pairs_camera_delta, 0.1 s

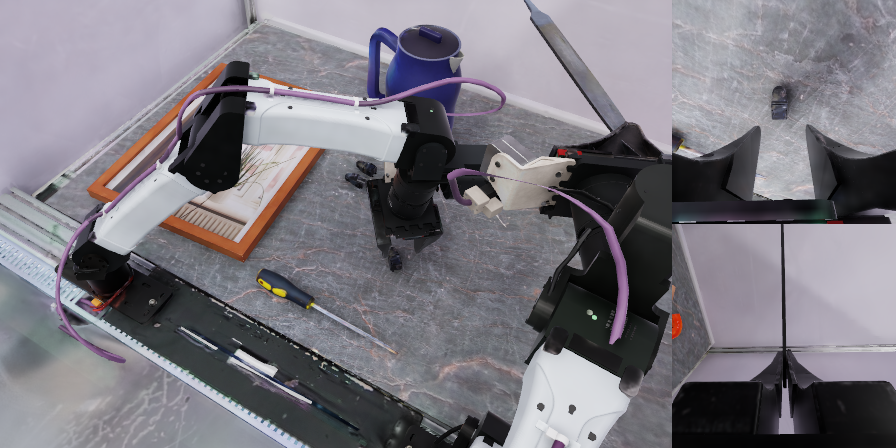R 295 -93 531, 14 -78 61, 2 -62 -79, 4. L 102 34 818, -6 36 93, 99 -12 10, 47. Camera 716, 0 -62 -78

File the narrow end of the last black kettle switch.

R: grip=-4 | L: position x=-3 y=-2 z=-1 rotation rx=+2.3 ry=-0.3 rz=+0.3 grip=+1
